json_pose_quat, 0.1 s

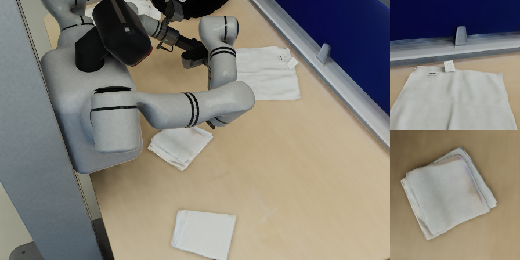R 308 -15 174, 0 0 -100, 99 15 0, 20. L 424 327 143, 80 -21 -56, -24 -97 2, 64. Camera -70 -785 1082, 25 62 -74, 93 -37 0
{"right": {"position": [0.308, -0.015, 0.174], "rotation": [0.000, -0.653, -0.757, 0.001], "gripper": 0.020}, "left": {"position": [0.424, 0.327, 0.143], "rotation": [0.066, 0.877, -0.102, 0.464], "gripper": 0.064}}

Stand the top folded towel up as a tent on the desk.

{"right": {"position": [0.300, -0.011, 0.166], "rotation": [-0.001, -0.645, -0.764, 0.001]}}
